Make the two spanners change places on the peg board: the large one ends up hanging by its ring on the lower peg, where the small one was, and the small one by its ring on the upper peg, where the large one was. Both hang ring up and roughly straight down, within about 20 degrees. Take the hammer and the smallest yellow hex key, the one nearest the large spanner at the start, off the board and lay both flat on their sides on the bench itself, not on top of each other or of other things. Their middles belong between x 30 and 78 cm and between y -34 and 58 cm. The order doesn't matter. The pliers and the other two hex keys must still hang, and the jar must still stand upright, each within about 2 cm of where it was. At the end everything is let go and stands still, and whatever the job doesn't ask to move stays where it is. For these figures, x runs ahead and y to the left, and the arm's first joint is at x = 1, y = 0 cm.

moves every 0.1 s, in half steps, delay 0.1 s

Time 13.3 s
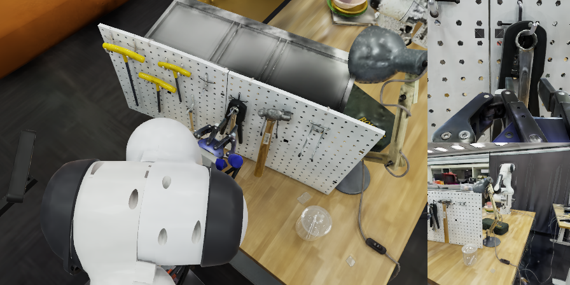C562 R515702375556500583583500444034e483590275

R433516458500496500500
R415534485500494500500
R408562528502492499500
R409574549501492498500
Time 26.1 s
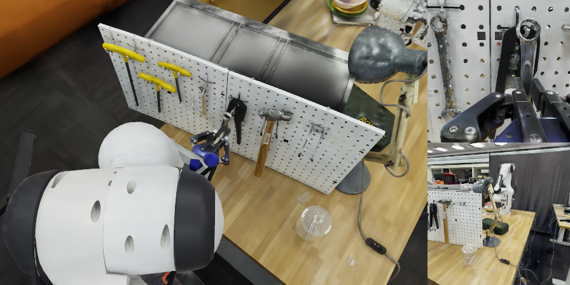C562 R510700369555500583583500445015e475588273

R440538508500496500490
R433560528500494500490
R431564530502496499490
R431560530502496499490
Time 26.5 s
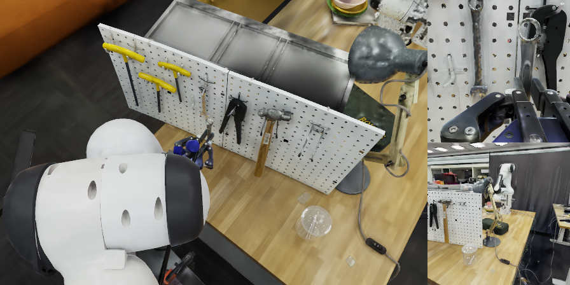C562 R498709370552501586586500448015e471593279

R430558531501496498490
R437556537499494498490
R443552544500492500490
R461538548500492500490
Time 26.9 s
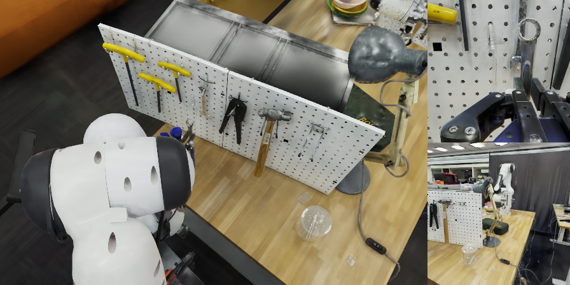C562 R483722378548501588588500452015e467604291

R474528544500492500490
R490512525
R498502507
R499498496
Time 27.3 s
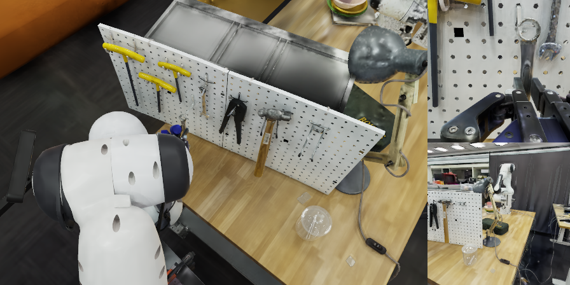C562 R479727385544501590590501456015e466611295

R499498496
R499496498
R499496498
hold
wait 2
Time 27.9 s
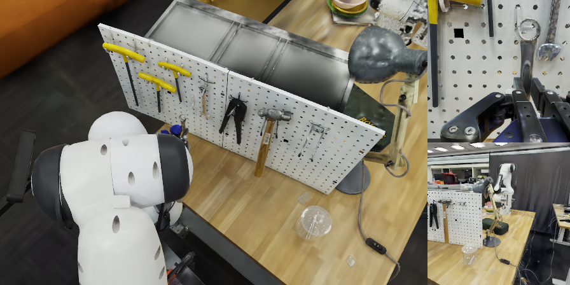C562 R479727385544501590590500456015e466610295

hold
R506506513499504498490
R512510528499508498490
R512512536500506500490
R512512530
R512508524
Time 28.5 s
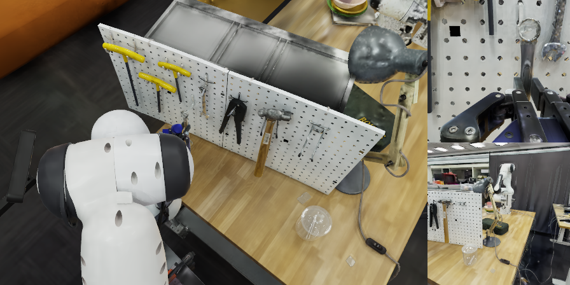C562 R480728390547500588588500453015e466613297

R512508524
R512508528
R511508526
R507512519
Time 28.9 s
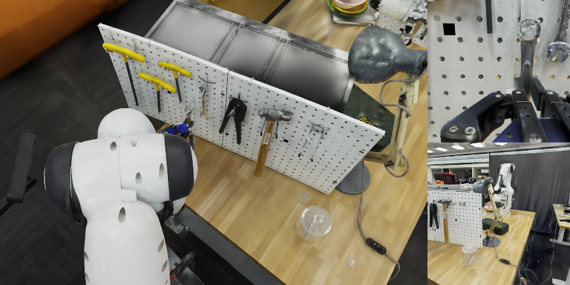C562 R483729394547500588588500453015e467615298

R503516512
R501512504500500500519
R501502502500500500519
R500498500500500500519
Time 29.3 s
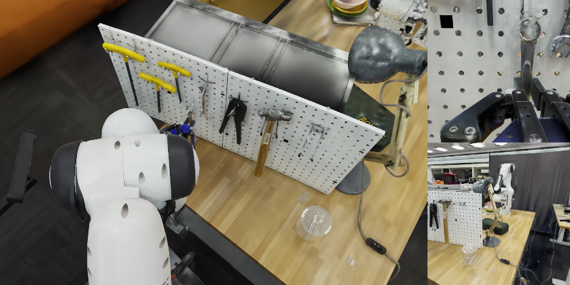C562 R483731396547501588588500453015e468617299

R500502500500500500511
hold
hold
hold
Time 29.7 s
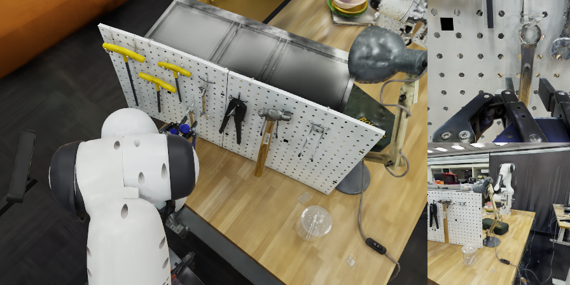C562 R483730396547500588588500453034e468617299

hold
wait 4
R488500478
R476500457
R463482437
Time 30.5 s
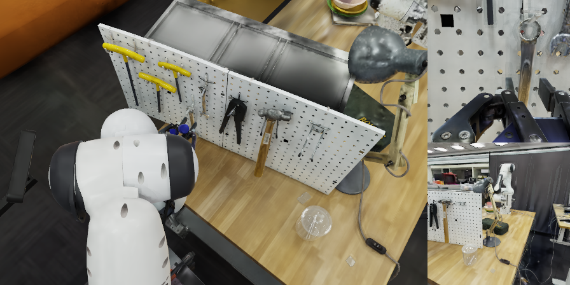C562 R482731394547501588588500453034e467616299

R459464438
R467424469499498498500
R475396498497496497500
R480382518
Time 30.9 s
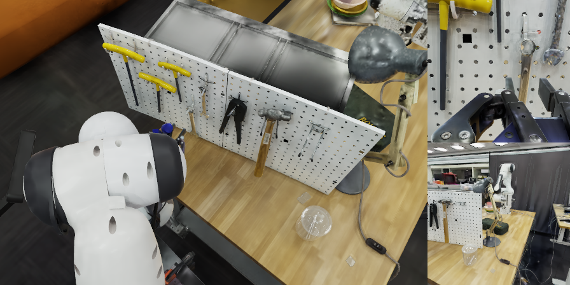C562 R474721385546499589589499454034e464608292

R479388514495498497500
R476398510497498495500
R480402509497496497500
R486424508
